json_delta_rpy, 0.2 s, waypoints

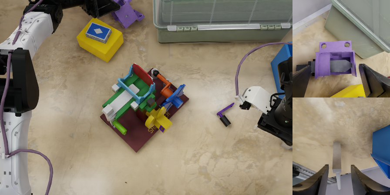R 211 -358 69, -3 -10 -99, 85 -52 3, 41. L 619 121 97, 43 -87 -22, -74 -48 48, 90. Camera 1 1 849, 38 1 -93, 0 -100 -1

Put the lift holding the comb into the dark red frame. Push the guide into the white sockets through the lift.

{"right": {"position": {"x": -5.3, "y": -2.8, "z": -13.9}, "rotation": {"roll": 0.4, "pitch": 1.4, "yaw": 0.1}, "grip": 0.47}, "left": {"position": {"x": 1.0, "y": -7.5, "z": -5.8}, "rotation": {"roll": -0.2, "pitch": 0.0, "yaw": 0.7}, "grip": 1.00}}
